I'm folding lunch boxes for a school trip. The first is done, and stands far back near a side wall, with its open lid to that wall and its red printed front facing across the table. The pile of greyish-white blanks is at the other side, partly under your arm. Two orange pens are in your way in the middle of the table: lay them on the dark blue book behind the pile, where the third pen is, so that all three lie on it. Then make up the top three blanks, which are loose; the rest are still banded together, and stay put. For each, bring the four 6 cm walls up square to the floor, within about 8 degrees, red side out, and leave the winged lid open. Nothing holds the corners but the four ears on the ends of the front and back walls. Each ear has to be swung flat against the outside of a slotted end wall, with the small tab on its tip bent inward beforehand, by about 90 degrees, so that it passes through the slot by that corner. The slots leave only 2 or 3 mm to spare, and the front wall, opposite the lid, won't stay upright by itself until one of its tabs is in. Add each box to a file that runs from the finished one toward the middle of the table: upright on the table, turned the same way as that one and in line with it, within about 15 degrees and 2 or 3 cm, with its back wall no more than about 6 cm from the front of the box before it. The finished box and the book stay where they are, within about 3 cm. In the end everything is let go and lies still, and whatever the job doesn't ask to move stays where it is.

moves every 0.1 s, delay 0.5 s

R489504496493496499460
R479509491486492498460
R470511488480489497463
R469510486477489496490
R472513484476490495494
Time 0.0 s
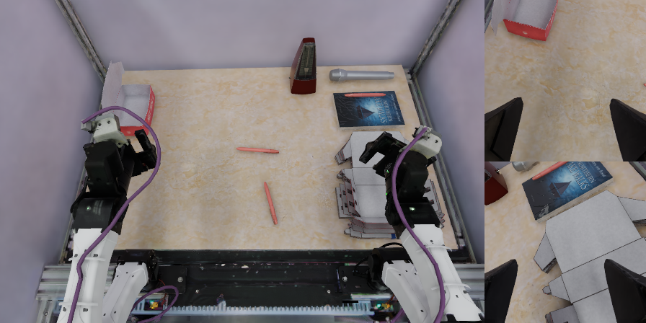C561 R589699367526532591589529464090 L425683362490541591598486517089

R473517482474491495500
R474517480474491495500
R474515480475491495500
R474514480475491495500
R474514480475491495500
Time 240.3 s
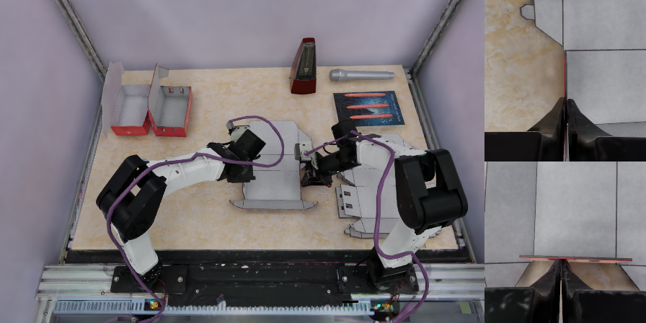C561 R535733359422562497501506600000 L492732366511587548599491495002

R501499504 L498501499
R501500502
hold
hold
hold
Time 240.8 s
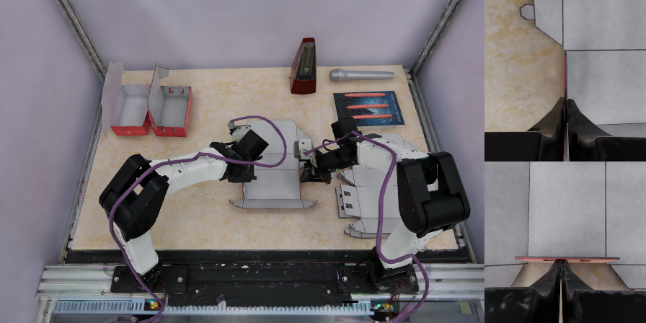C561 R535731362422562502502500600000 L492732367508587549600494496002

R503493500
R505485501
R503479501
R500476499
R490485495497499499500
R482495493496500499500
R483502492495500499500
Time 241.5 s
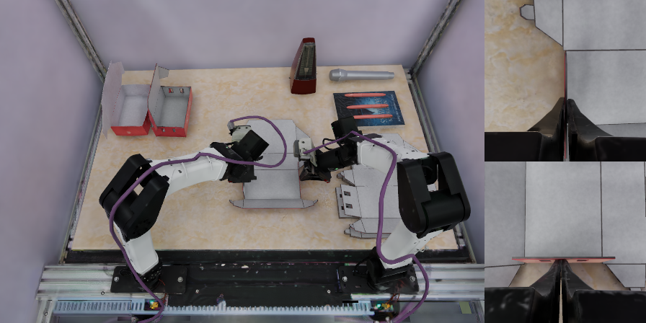C561 R534730363422562503502497600000 L492732367507587549600494497002

R485509495496501499500
R490514499497502499500
R493515500498502499500
R496520497497501498500
R501525496495501498500
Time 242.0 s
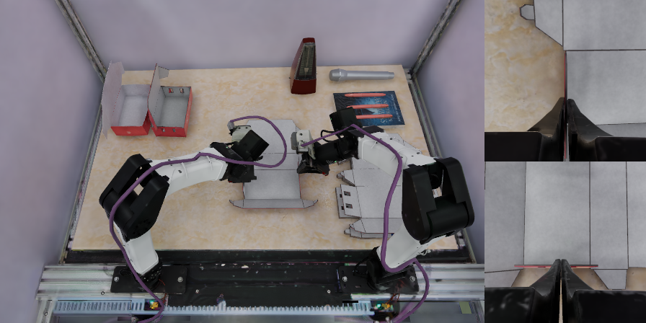C561 R531722364421561504501495600000 L492732367507587549600494497002

R503525495495501498500
R506523494495501498500
R510520493495501498500
R510517494495501498500
R512516494495500498500
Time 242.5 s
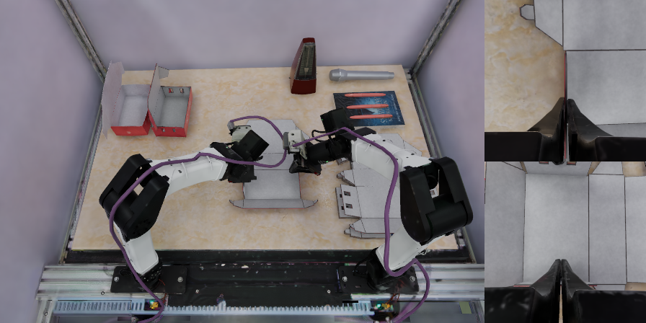C561 R526722365421561505501493600000 L492732367507587549600494497002

R514516493495500498500
R514516492495500498500
R510515491495499498500
R507515490495499499500
R506515489495499499500
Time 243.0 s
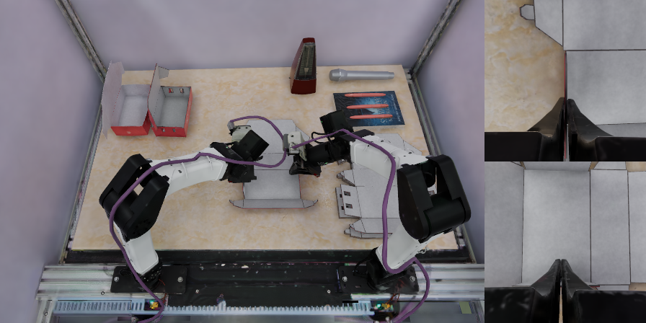C561 R527724365421561505502494600000 L492732367507587549600494497002

R505514490495499499500
R505514490495499499500
R504512492495499499500
R503510493496499500500
R501506495
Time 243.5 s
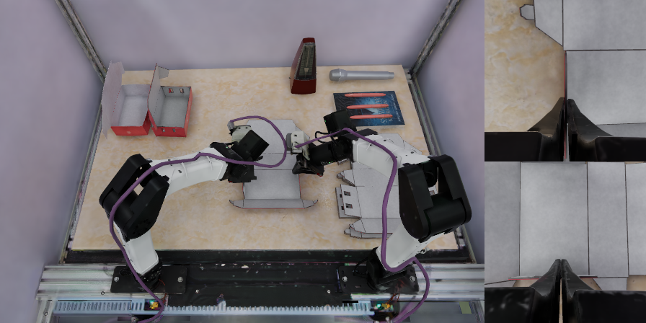C561 R529725366421561506503494600000 L492732367507587549600494497002

R501503496
R501503497
R501503498
R501503498
R501503498
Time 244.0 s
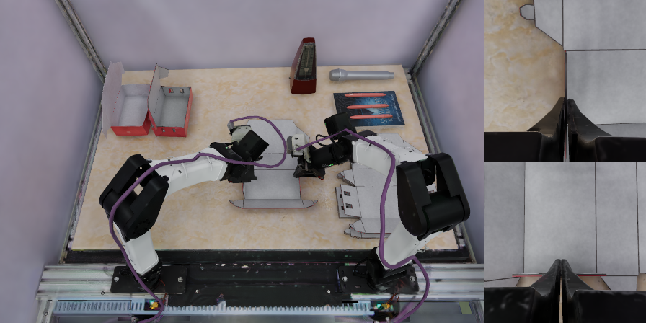C561 R530728364422562503502497600000 L492732367507587549600494497002

R501502499
R501502499
R501502499
R501502499
R501502500
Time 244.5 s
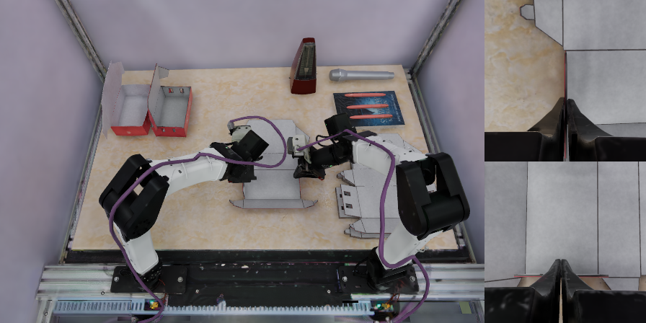C561 R530728364421561503501497600000 L492732367507587549600494497002

R501502500
R501502500
R501502500
R501502500
R501502500
hold
R503502500
R504502500
R506502500
R507501500
R507502500
R506502500
R505502500
R505502500
R505502500
R504502500
R503502500
R502502500
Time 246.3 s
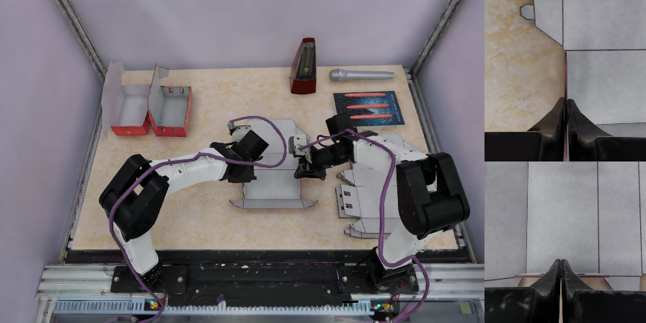C561 R530728364421561502502498600000 L492732367507587549600494497002

hold
hold
hold
hold
hold
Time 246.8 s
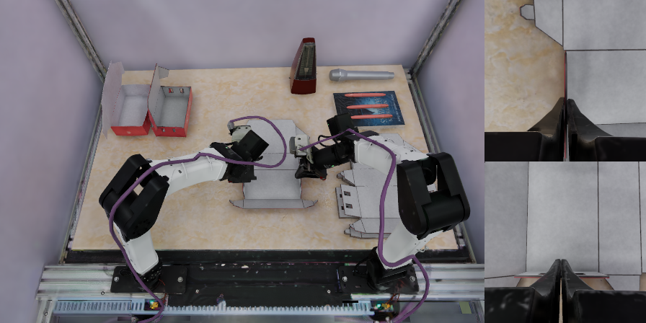C561 R531728364420560502501498600000 L492732367507587549600494497002

R497495501
R496493502502499502500
R496493502502499503500
R496493502502499503500
R497493502502499503500
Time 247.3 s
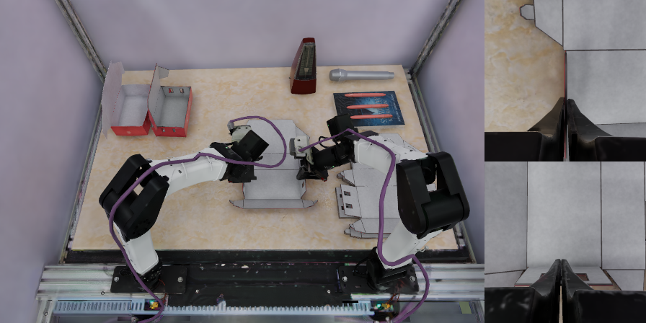C561 R532730363423564502502499600000 L492732367507587549600494497002

R499494502502499502500
R499494501
R498494501
R498494501
R498494501
R498494501
R498494501
R498494501
R498494501
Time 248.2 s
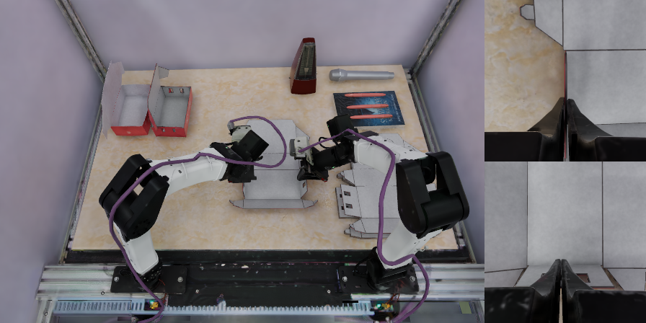C561 R533730363423564502502499600000 L492732367507587549600494497002

R498494501
R498495502
R497496502
R498497502
R498498502
R499498502
R499499502
R499499502
R499499503
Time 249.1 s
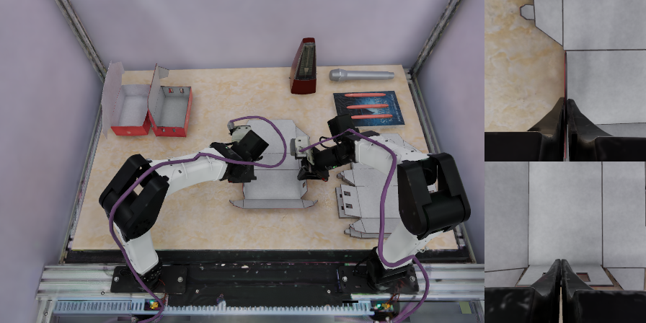C561 R533729363423563502502499600000 L492732367507587549600494497002

R499499502
R499499502
R499499502
R499499502
R500499502
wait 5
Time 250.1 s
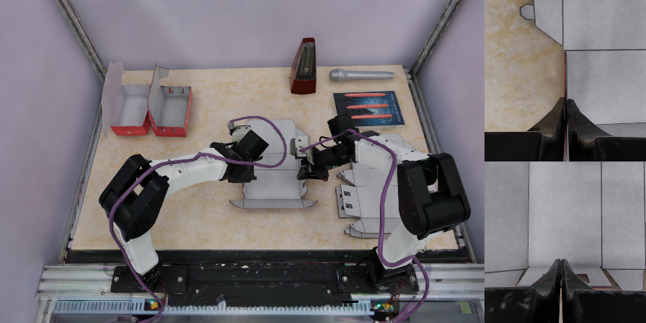C561 R532729363422563502502499600000 L492732367507587549600494497002

R500492500
R501483499
R510484499
R520488496
R529502493497500500500
R532512491496500499500
R521513490496499500500
R510519488495498500500
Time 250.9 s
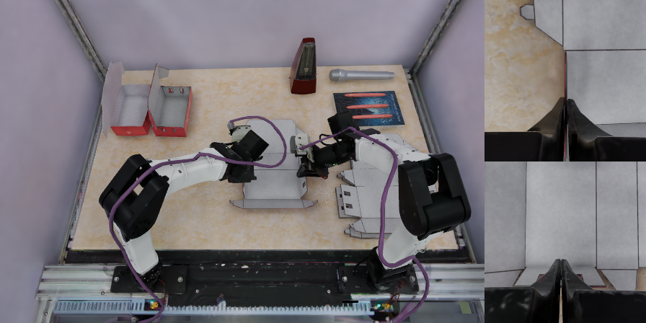C561 R532726364422562503501497600000 L492732367507587549600494497002

R501525487494497500500
R500528486493498500500
R496528487493498500500
R492523488494499500500
R491518490495499500500
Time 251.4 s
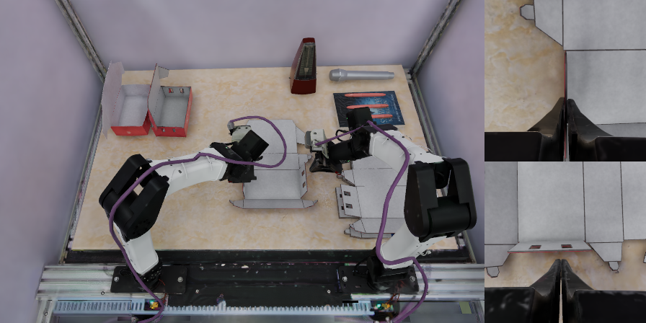C561 R542724367422562508504493600000 L492732367507587549600494497002

R489516489495499500500
R490515489494500500500
R492515489493501499500
R492515488492501499500
R492515488492501499500
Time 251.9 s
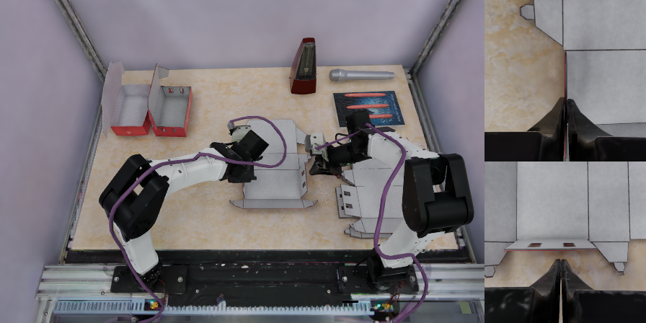C561 R542728366422562506503494600000 L492732367507587549600494497002

R493515488493501499500
R495515488493501498500
R498516488493501498500
R499516488493501498500
R500516488493501498500
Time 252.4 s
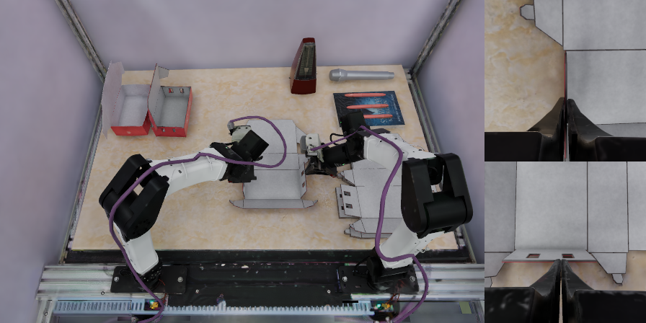C561 R538728366421561506501492600000 L492732367507587549600494497002

R500516488493501498500
R500515488493500498500
R500512490494500498500
R501506496497500498500
R502501499
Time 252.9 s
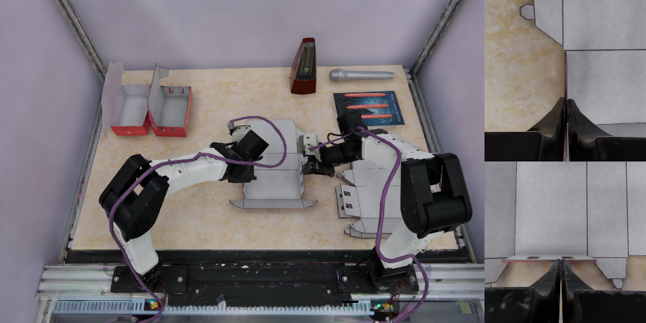C561 R537728366421561506502492600000 L492732367507587549600494497002

R502500500
R502499500
R502499501
R502499501
R501499502
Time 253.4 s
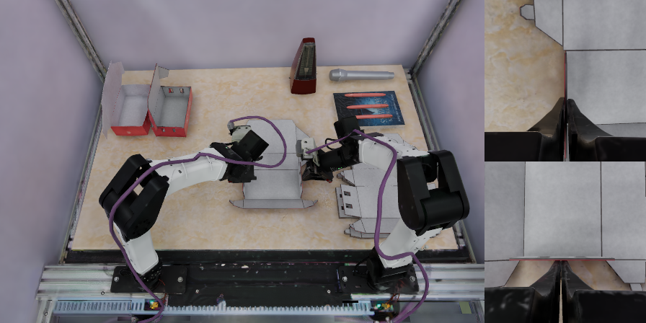C561 R536731363421562502502498600000 L492732367507587549600494497002

R501498503
R500498503
R500498503
R500498503
R505485500501500501530
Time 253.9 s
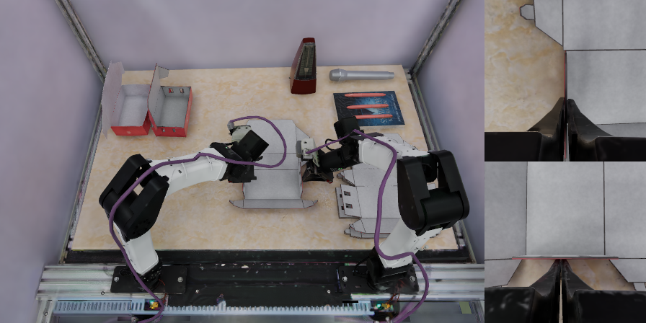C561 R536732363422562502502500600000 L492732367507587549600494497002

R511473497501500500530
R512465493504501500525
R511462490509501499500
R504471483513502497500
R499483478515502494500
R494497474517504492500
R490501478520505491500
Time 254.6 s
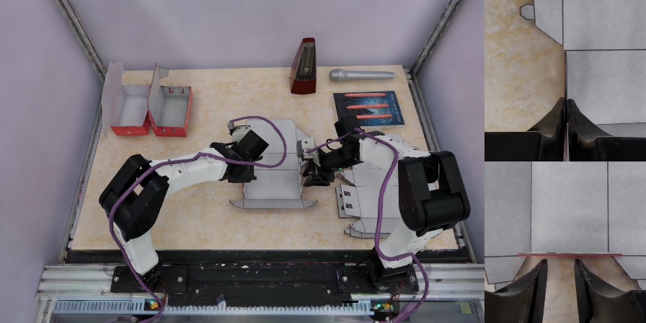C561 R538730362423563501502501600028 L492732367507587549600494497002

R489502484523507491500
R489500489525509491500
R489498493526511492500
R490498494527513492500
R492497495527514493500
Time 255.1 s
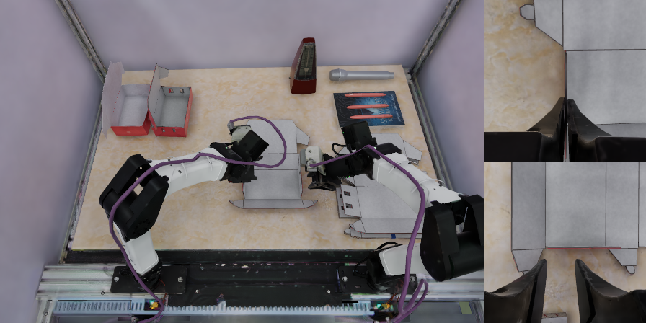C561 R538720353426566512501483599029 L492732367507587549600494497002

R492496496528515493500
R494496498527516494500
R494496499527517495500
R497500503525518497500
R498503506522517499500
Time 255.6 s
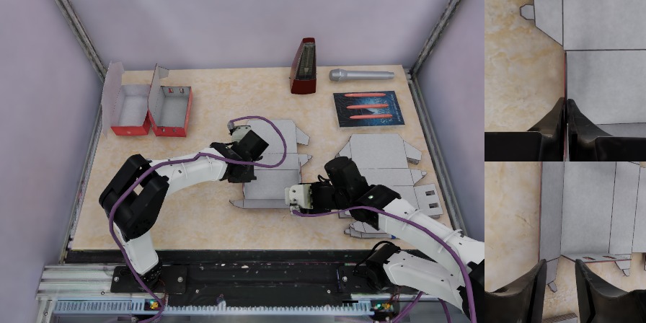C561 R531721341433568531496456590029 L492732367507587549600494497002

R501501511517516502500
R501502513512514503500
R500500513508511506500
R497499511506509508500
R497502508505506507500
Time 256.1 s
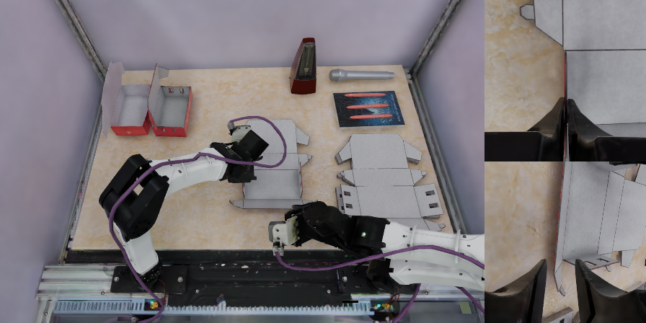C561 R526722333441564549491435575029 L492732367507587549600494497002

R497504506504505506500
R497504505504504506500
R496503505504504506500
R496502505503504506500
R497499505503504506500
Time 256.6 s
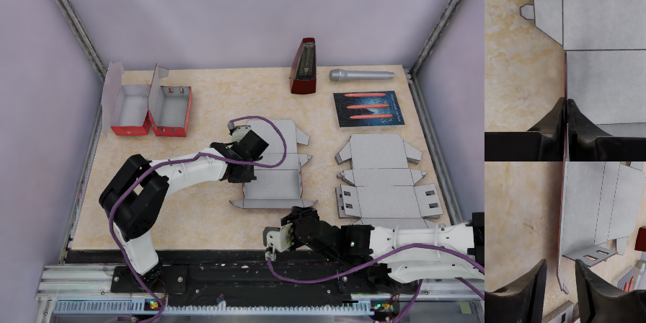C561 R527727334449560561494426567029 L492732367507587549600494497002

R497496505503504506500
R498495504503504505500
R499496504503504505500
R500497504502504504500
R500497504502504504500
